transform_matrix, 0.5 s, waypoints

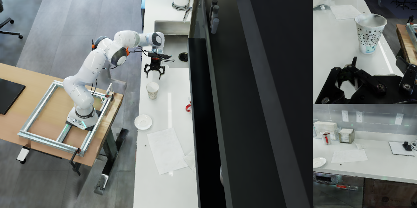R 364 374 68, 15 -89 -43, -98 -19 4, 88. Camera 758 -748 1570, -17 52 -84, 95 31 0
matrix: 0.120 -0.982 0.148 0.364 -0.418 -0.186 -0.889 0.374 0.900 0.045 -0.433 0.068; gripper: 0.088

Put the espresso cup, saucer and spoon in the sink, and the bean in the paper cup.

matrix: 0.083 -0.977 0.196 0.373 -0.392 -0.213 -0.895 0.349 0.916 -0.002 -0.400 0.065; gripper: 0.087
